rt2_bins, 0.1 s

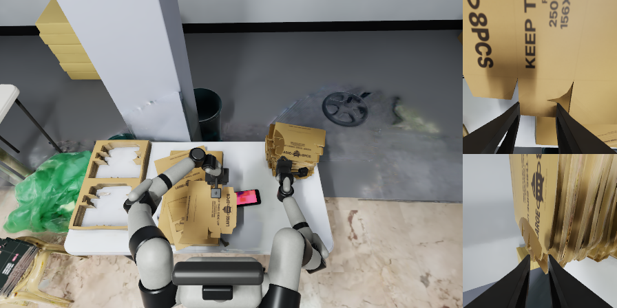R 589 -277 143, 91 -11 -39, -39 5 -92, 19. L 456 39 154, 0 2 -100, 2 100 2, 39. Camera -81 -35 1260, 53 1 -85, -1 -100 -1

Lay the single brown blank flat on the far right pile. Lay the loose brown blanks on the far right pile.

0 123 130 126 128 126 131 200 130 125 129 127 129 122 180
